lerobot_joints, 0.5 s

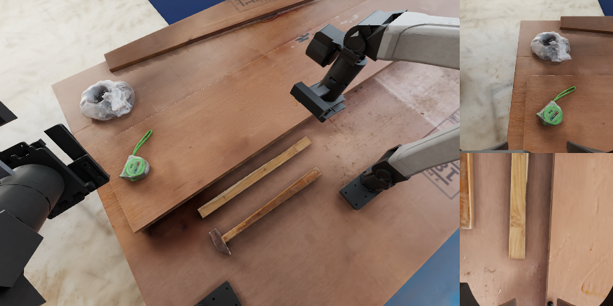R joints 7 88 65 -67 -13 -85, 252 -276 80, -3 22 -97, 100 4 -2, 50. L joints 0 75 80 -48 -1 -1, 340 303 247, 74 2 -67, 3 -100 0, 74. Camera 120 132 584, 31 -21 -93, -56 -83 0
{"right_j1.pos": 6.7, "right_j2.pos": 87.6, "right_j3.pos": 64.8, "right_j4.pos": -67.4, "right_j5.pos": -12.9, "right_j6.pos": -85.5, "right_grip.pos": 67, "left_j1.pos": 0.5, "left_j2.pos": 75.0, "left_j3.pos": 80.2, "left_j4.pos": -47.6, "left_j5.pos": -0.8, "left_j6.pos": -0.8, "left_grip.pos": 100}

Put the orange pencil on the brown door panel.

{"right_j1.pos": -8.3, "right_j2.pos": 91.7, "right_j3.pos": 68.4, "right_j4.pos": -67.3, "right_j5.pos": 0.4, "right_j6.pos": -107.7, "right_grip.pos": 57, "left_j1.pos": 0.5, "left_j2.pos": 75.0, "left_j3.pos": 80.2, "left_j4.pos": -47.6, "left_j5.pos": -0.8, "left_j6.pos": -0.8, "left_grip.pos": 100}
